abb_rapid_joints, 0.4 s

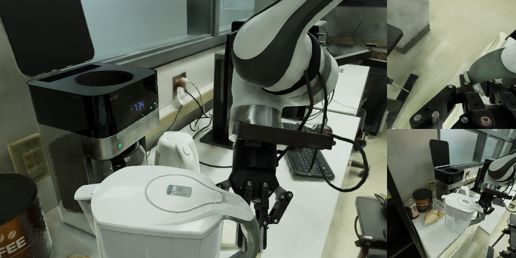R joints -4 5 8 -138 50 121 32, 440 169 294, -14 66 -73, 91 39 18, 22. Camera 407 512 654, 31 -84 -44, -94 -35 0
MoveAbsJ [-4.5,5.0,7.9,-137.6,49.9,121.3,32.3], vmax, fine, tool0;
g_MoveTo 21.6;

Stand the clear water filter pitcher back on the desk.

MoveAbsJ [-7.2,2.4,5.8,-134.0,42.2,111.8,31.8], vmax, fine, tool0;
g_MoveTo 0.0;
